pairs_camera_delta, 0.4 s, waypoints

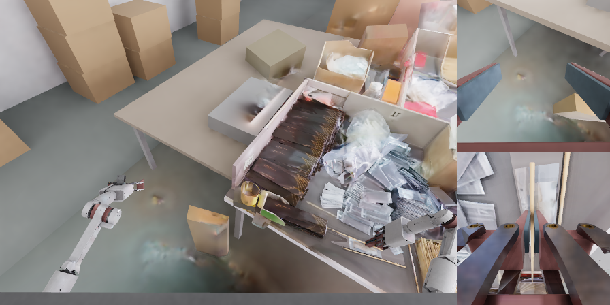R 586 378 904, -19 59 79, -40 68 -61, 4. L -415 126 948, -3 -13 99, 100 -2 3, 78. Base. Camera 955, 0 -66 -75

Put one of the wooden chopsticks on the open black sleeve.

R: position x=-89 y=-35 z=+18 rotation rx=-0.7 ry=+1.7 rz=-1.6 grip=-4 | L: position x=+0 y=+0 z=+0 | base forward=+0 left=+0 turn_left=+0.0
